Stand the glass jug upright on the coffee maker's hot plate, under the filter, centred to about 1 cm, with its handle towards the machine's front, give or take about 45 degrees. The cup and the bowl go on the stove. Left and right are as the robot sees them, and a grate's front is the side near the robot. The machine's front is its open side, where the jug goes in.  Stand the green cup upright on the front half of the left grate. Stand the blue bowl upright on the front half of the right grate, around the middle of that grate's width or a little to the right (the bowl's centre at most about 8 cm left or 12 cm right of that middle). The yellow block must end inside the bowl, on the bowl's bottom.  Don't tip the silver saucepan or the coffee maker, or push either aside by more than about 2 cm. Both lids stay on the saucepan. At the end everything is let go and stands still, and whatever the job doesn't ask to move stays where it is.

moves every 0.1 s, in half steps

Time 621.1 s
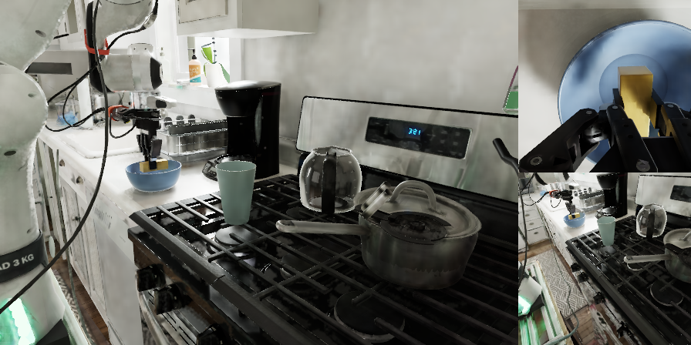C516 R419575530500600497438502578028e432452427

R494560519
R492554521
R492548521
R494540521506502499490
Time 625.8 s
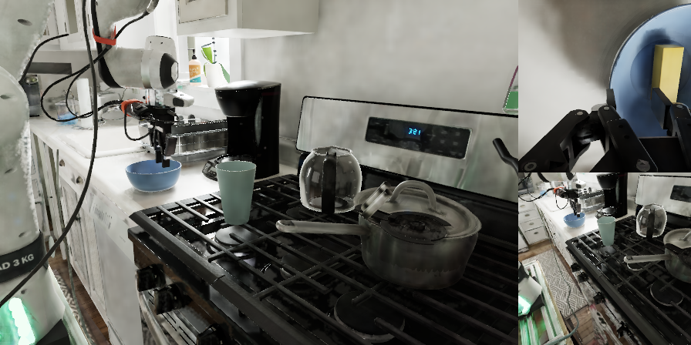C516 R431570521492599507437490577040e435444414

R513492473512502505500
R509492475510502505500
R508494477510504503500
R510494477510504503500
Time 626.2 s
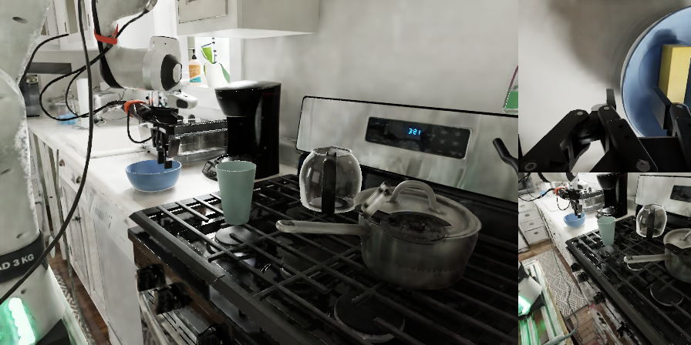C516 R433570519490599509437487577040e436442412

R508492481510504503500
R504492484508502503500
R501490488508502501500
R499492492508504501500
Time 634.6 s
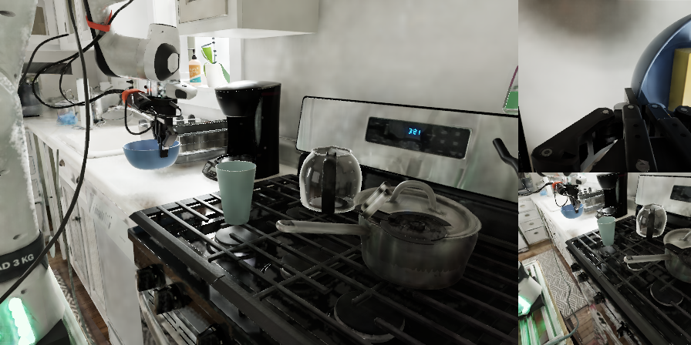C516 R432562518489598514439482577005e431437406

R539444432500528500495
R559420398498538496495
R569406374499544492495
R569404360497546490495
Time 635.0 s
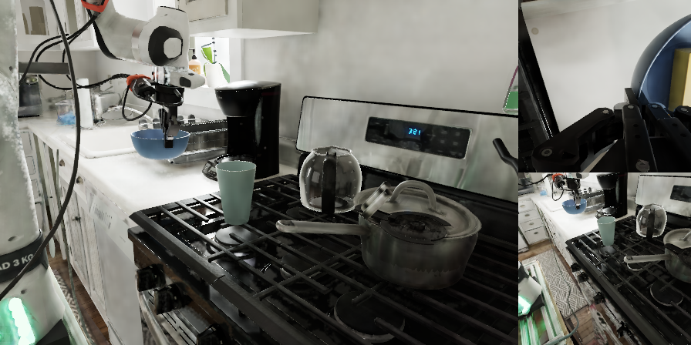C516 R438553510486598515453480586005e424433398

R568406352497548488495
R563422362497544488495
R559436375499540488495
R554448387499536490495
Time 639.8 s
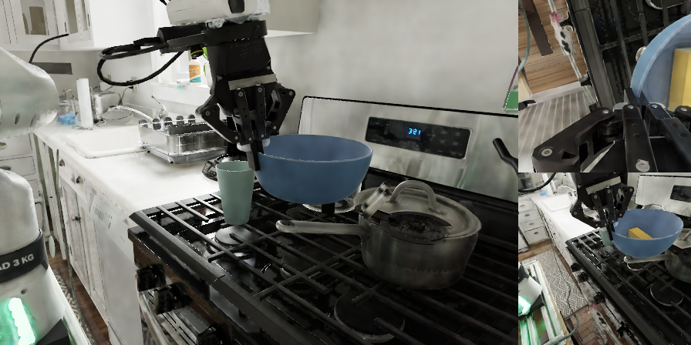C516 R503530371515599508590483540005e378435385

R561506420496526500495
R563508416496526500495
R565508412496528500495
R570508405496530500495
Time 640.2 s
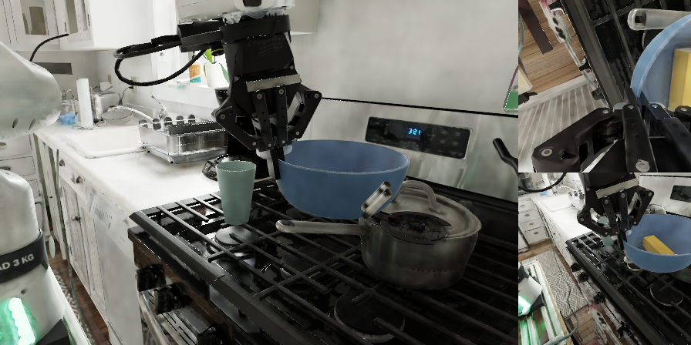C516 R509530361516598507594483529005e386431384

R561508418496526500495
R565524420496528500495
R566538422496532500495
R571550421496536502495
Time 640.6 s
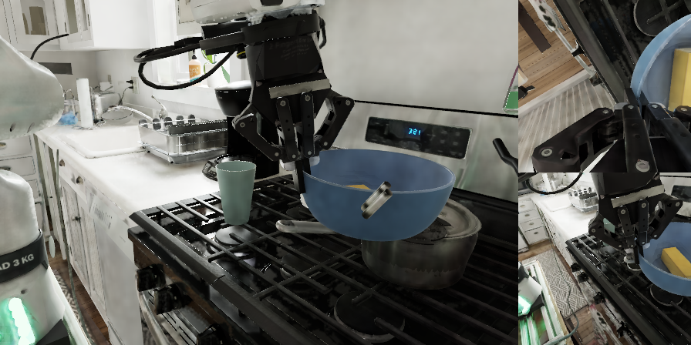C516 R516531351517598505597482515005e396429382

R561572440496534502495
R552590461496532502495
R544604482494530501495
R533586491494522499495
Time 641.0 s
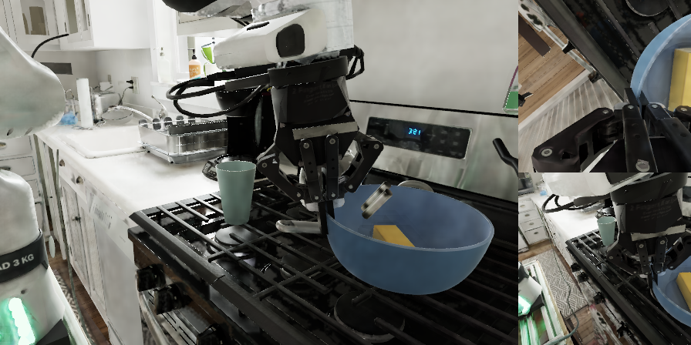C516 R522542347516599503599484501005e407428378

R526588501494520499495
R520590504494520497495
R515594508494520497495
R512580505494516497495
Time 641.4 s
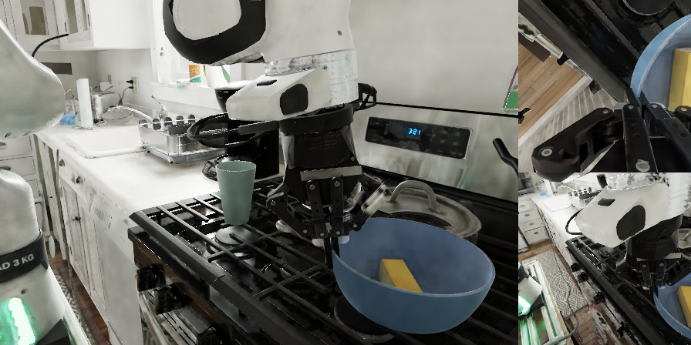C516 R524554349516599501598484492005e416428376

R512574503494510499495
R514566501494506497495
R514560499496504498495
R512556501
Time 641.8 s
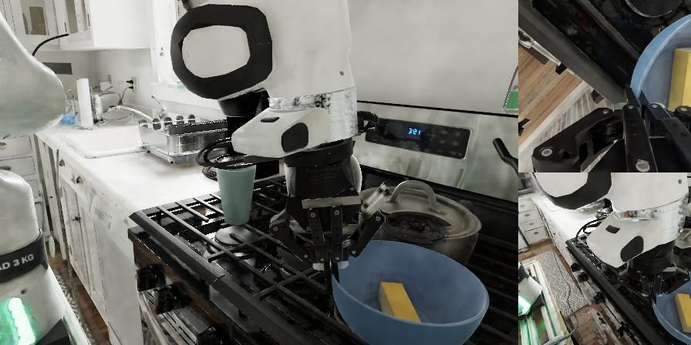C516 R524562351515599500598485490005e422428373

R512550499
R510540499496502496495
R510534497494502495495
R508530497494502495495
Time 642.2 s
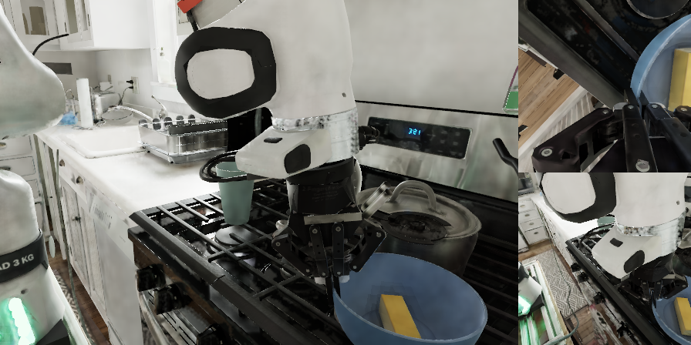C516 R525566351515599500598485489005e426429371

R506530499
R506532499
R504532498
R504528498
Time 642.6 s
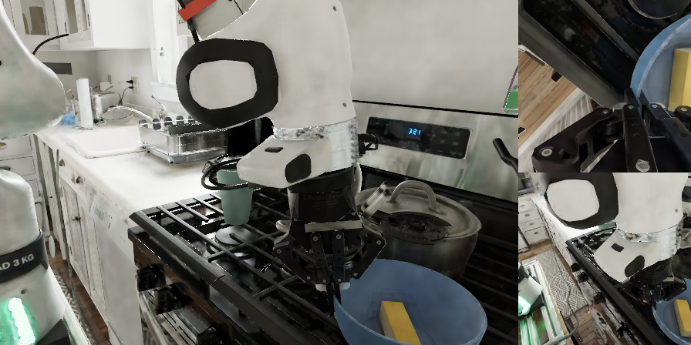C516 R526569352515599499598485489005e429430371

R504522498
R504516498
R504512496
R504512496
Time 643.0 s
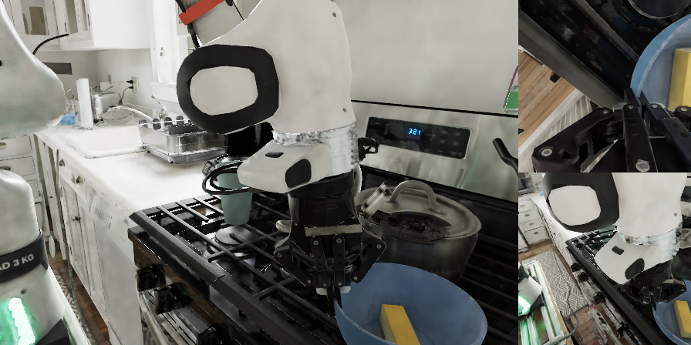C516 R526570352516599499598484489005e430430370

R502512498
R500510500
R500504500
hold
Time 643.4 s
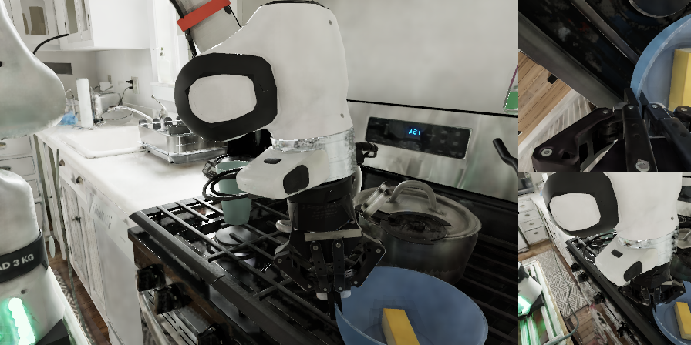C516 R526571352517599498598483489005e431430370

hold
hold
R500498500500500500526
R500498500500500500526
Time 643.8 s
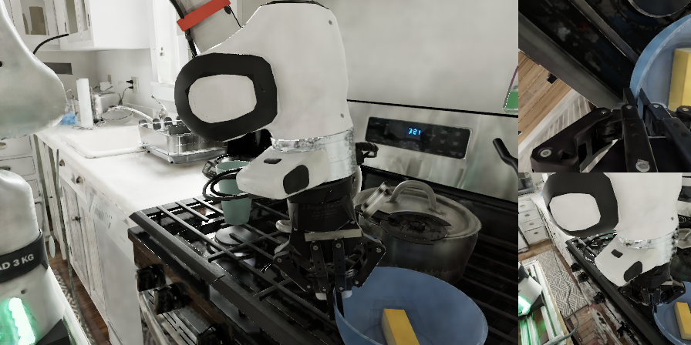C516 R526571351517598498598483489007e431430370

R500498500500500502524
R498500500500500502515
R498500500500500502506
hold
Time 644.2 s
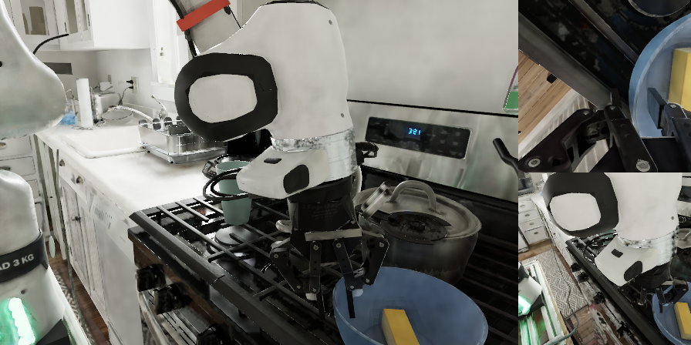C516 R526571351517598498598483489031e431430370

hold
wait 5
R492452501
R485404505500498500500
R486386517498482496500
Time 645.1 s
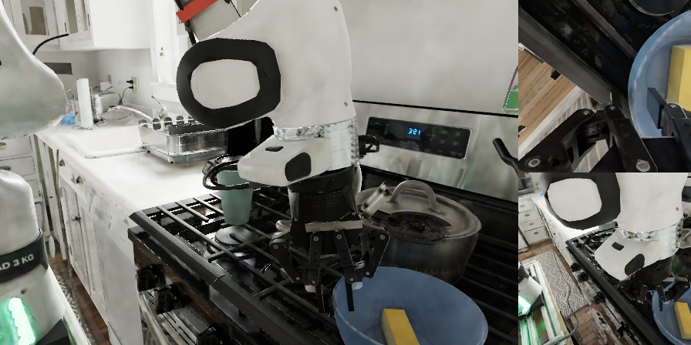C516 R526566351515599497598484489031e427429371

R489386533497466490500
R491414549497452488500
R492444557497446488500
R492464557497444488505
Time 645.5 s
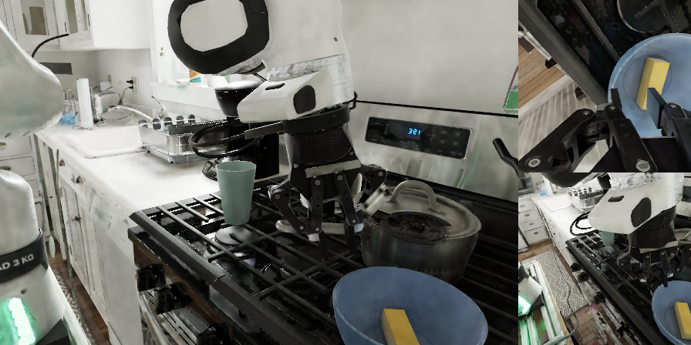C516 R527552357521598498597479511032e415428377

R492474554497444488505
R497474552497444488505
R499472550495444485500
R503472551495444485500
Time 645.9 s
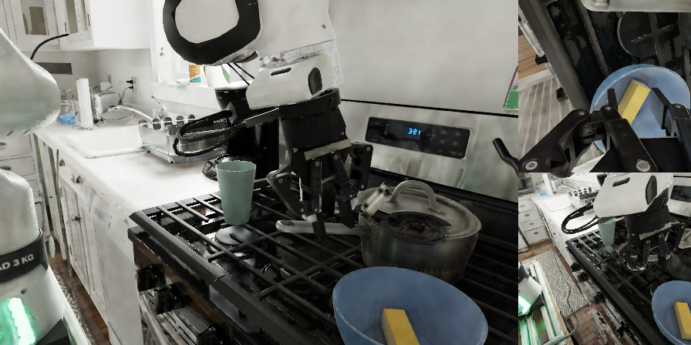C516 R527549364525597502590477538038e410427378

R503470551496444483500
R503470551498444484500
R505470549498444484500
R505472549498444484505
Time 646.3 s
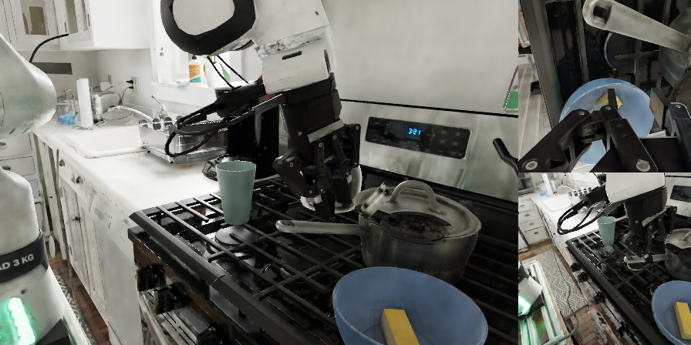C516 R528544372528596507574473561039e406427377

R505472549496444483505
R505476553496444483505
R506478555498444484500
R506482559498442484500
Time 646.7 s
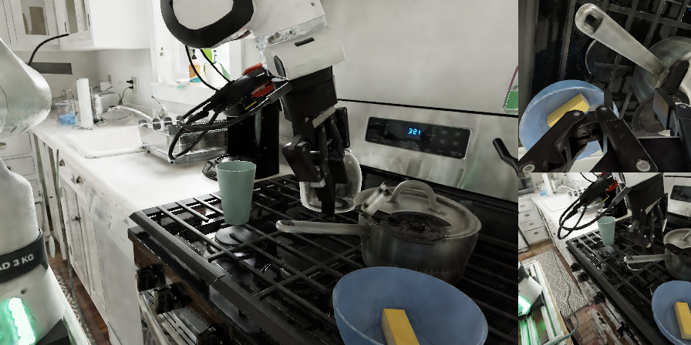C516 R529540380531594513553472580044e404428376

R510486559498442484500
R512492564498444484500
R515496566498444484500
R519498566496444483500
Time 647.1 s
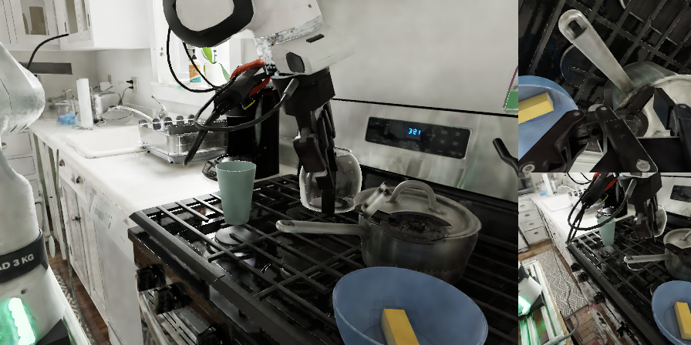C516 R529539389531593520526472592044e403428373

R523500567496444483500
R527504565496446483500
R531508566496446483500
R532510564496446483500
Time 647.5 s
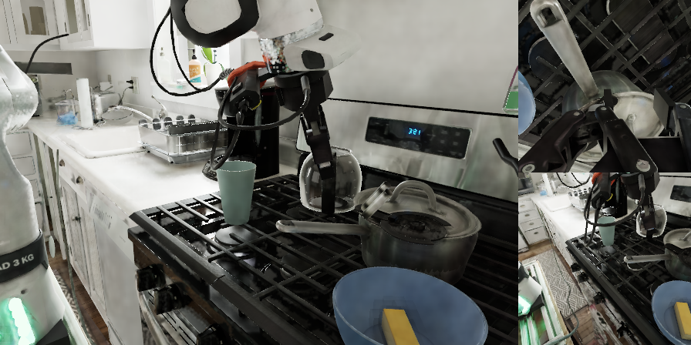C516 R529539400530592526498474596044e405427372

R534510564496446483500
R534510564496446483505
R533510566496446483505
R533510566496444483500
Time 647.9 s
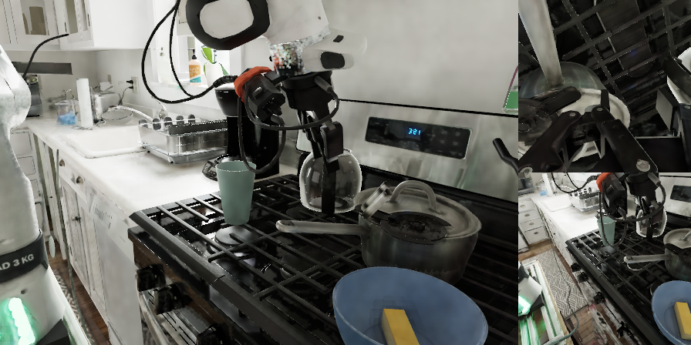C516 R531539410527591531470477593050e410427372

R531510566496444483500
R529510565495444485500
R527510565495444485500
R527510567497444488500
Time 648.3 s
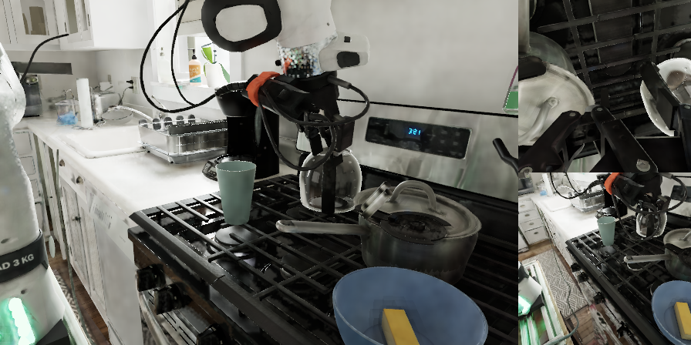C516 R533539418525590535447482583050e415427374

R527512567497444488500
R527512567497446488500
R527512567495446487500
R527512569495444487500
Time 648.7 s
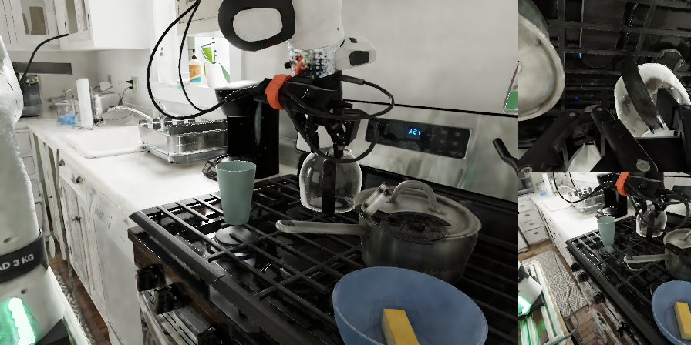C516 R535539430519590539423489563050e421428377

R527512571495444487500
R525512551499460490500
R525512547499464492505
R522512544499464492505
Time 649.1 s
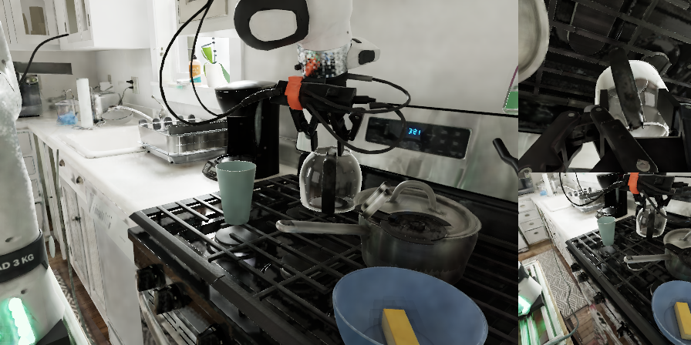C516 R536540436514591540412493547051e426429379

R520510544499466492500
R518510536501474492500
R517510532501478494500
R515510528501480494500
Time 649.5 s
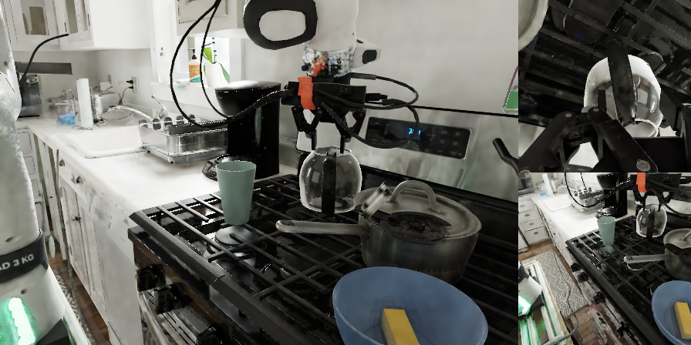C516 R538540441511591541406496534055e429430381

R515510528501480494500
R513510528501480494500
R513510528499480494500
R513510528499480494500
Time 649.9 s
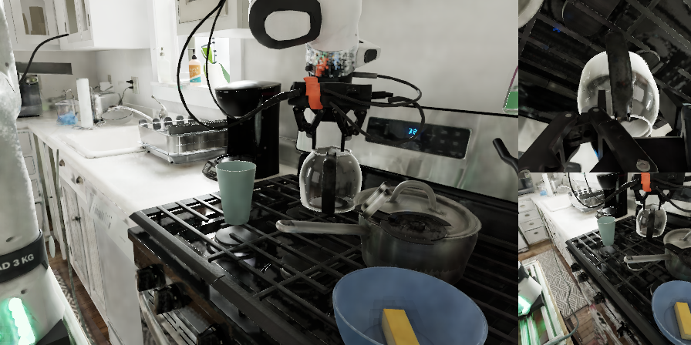C516 R538540445509591541403498526055e431431382

R514510524498484496500
R512512515500488496500
R511512509500492498500
R510512505500494498500
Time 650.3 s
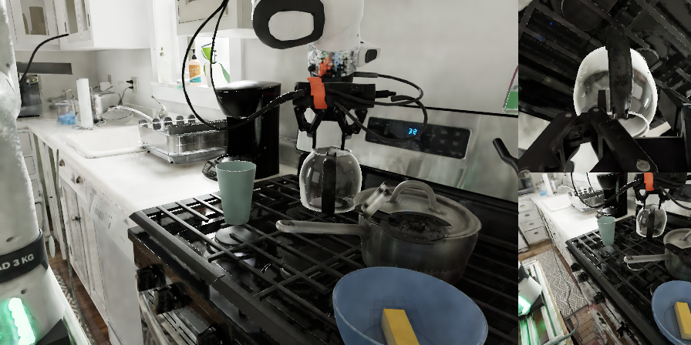C516 R539540447508591541402499522055e432431383

R510510505
R510510505
R508508503
R506506503
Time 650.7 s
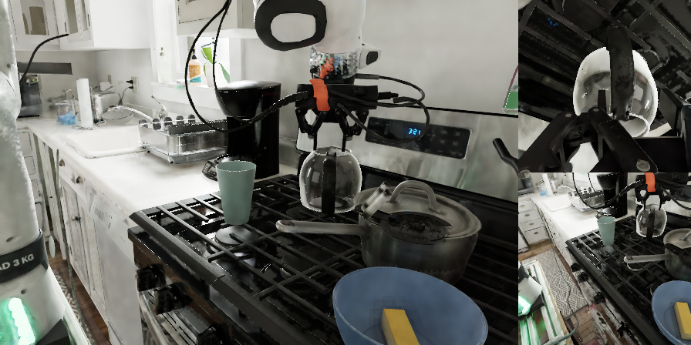C516 R539541447507591541402499520055e433432384

R506502503
R504500502
hold
hold
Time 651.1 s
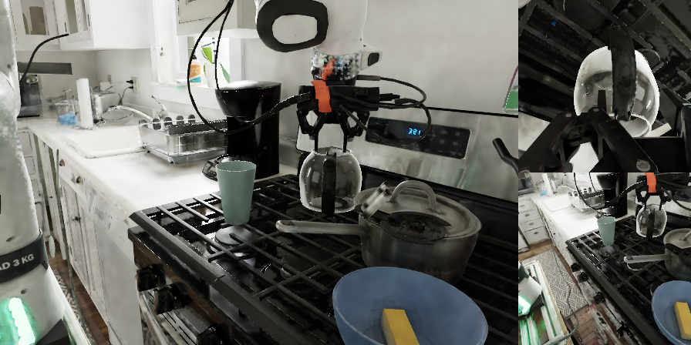C516 R540541447507591541402499519055e434432384

hold
hold
R503528508
R506556519500504498500
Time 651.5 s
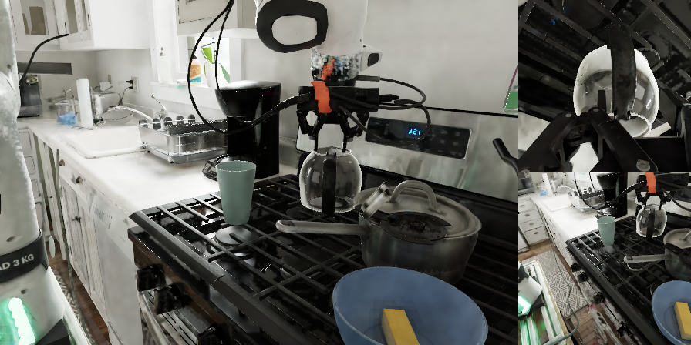C516 R540542448507590542402499520055e435432385

R510578523
R508570519
R506566521
R508552521
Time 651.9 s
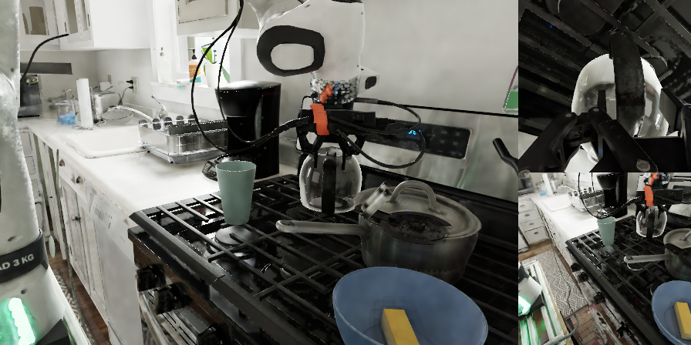C516 R540553450508591542402499521055e440435388

R510542521
R510536521
R510530519
R509524515
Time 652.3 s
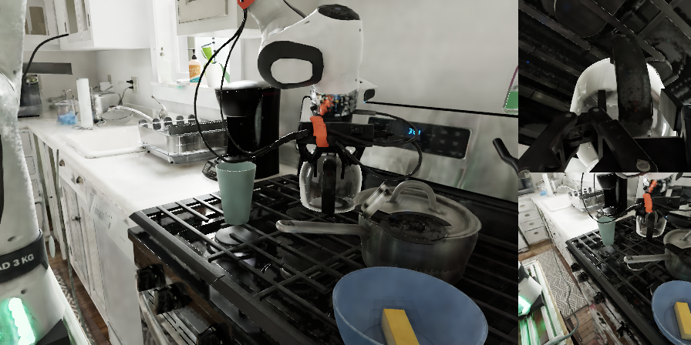C516 R541558453508591542402499521055e443437391

R507520515
R507518513
R507518513
R507518513
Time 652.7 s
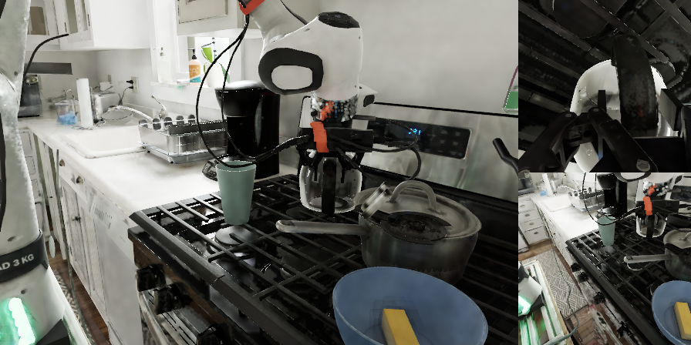C516 R541561454508591542402499521055e445438392

R507518513
R505512511
R505508509
R503504506
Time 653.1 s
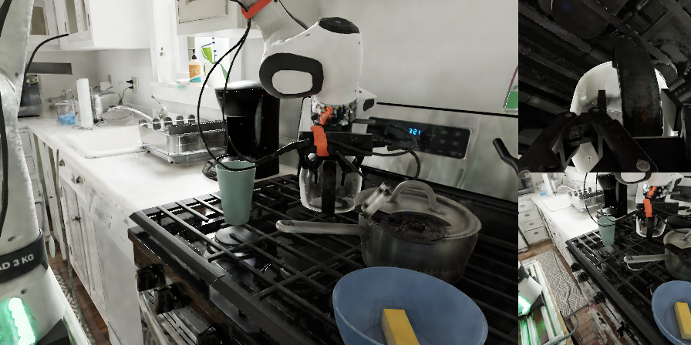C516 R542562455508591541402499521055e446439393

R503502506
R502500504
R502500504
R502502504
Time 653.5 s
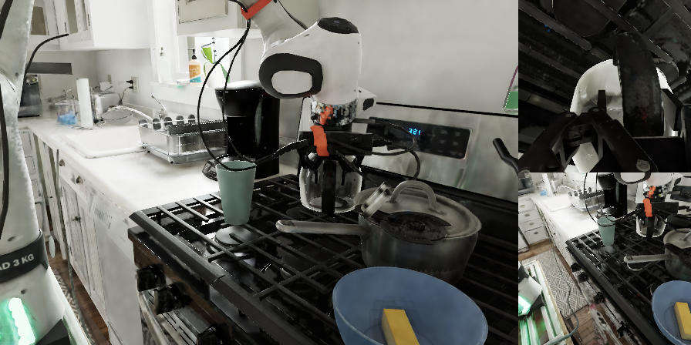C516 R542562455509591542402500521055e446439393

hold
hold
R500500496
hold
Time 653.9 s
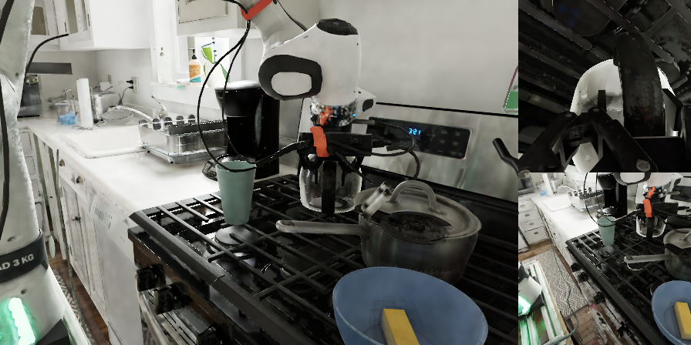C516 R542563456509590542402500521055e446439393

hold
hold
hold
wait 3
R498498500500500500460
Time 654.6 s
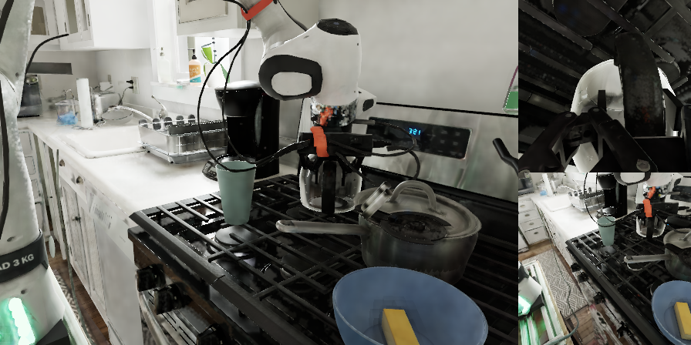C516 R542563456509590542402500521053e446439393

R498498500500500500460
R498498500500500500460
R498498500500500500460
R498498500500500500468
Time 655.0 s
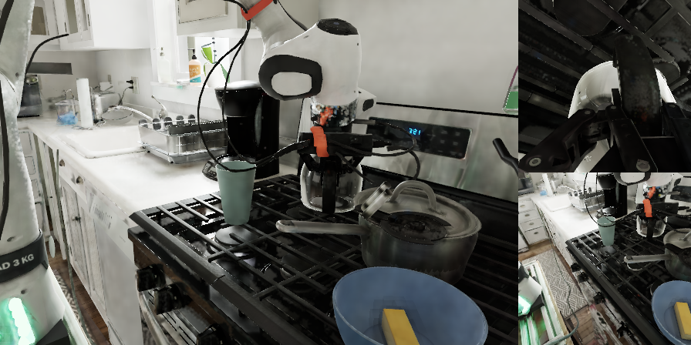C516 R542563456509590542402500521030e446439393

R498498498500500500470
R498498498500500500470
R498498498500500500470
R498498498
R498498500
R498498500
R498500500
R495494506
R491490511
R484474520
R477460532
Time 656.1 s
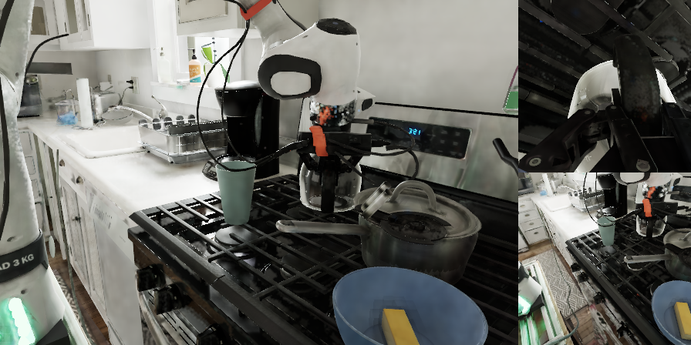C516 R541562457509590542402500521030e446438393

R472438541
R467422549
R472432537
R478452520
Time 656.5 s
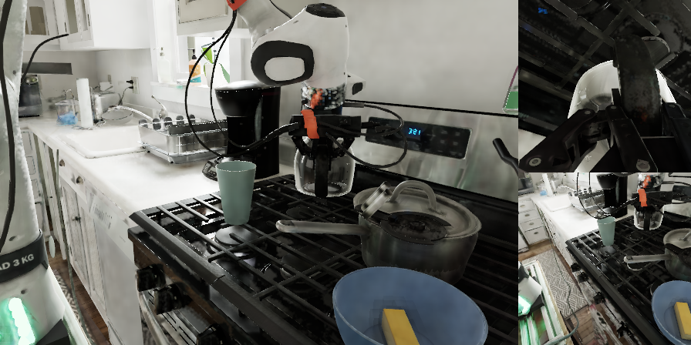C516 R538554463510590542402501521030e442436392

R485472505
R490486497
R494492495
R496490498
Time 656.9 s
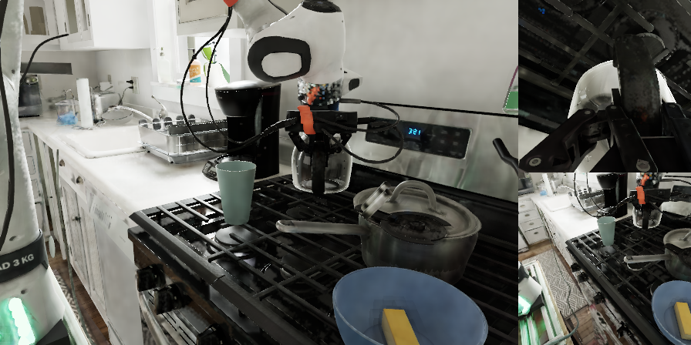C516 R537553464510590542402501521030e440436392

R498488498
R500488500
R500490500
R502496500
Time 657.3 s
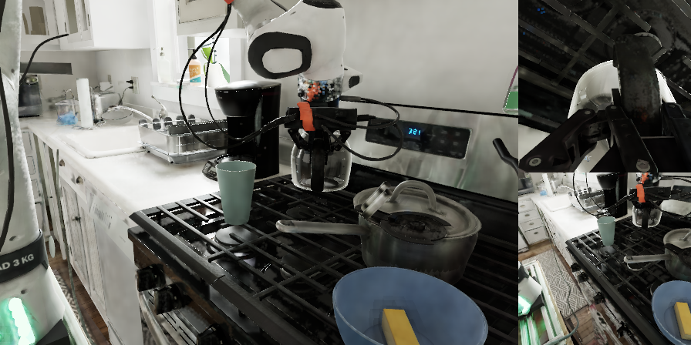C516 R537552463509590542402500521030e439435391

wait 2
R502504502
R502504502
R476504518500506500490
R449506531500512500490
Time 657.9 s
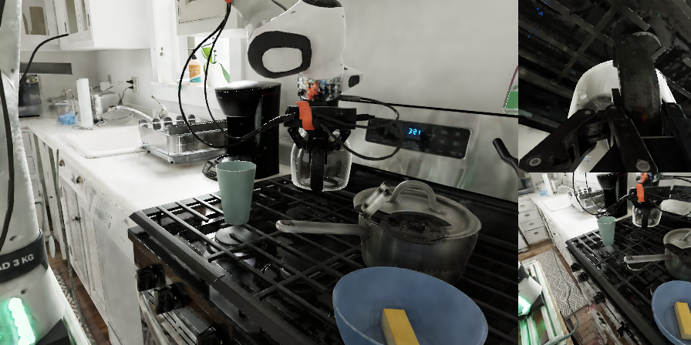C516 R536552464509591542403499523030e439435391

R425506543500518500490
R434502535500516496490
R430500535501516494490
R428498531501518494490
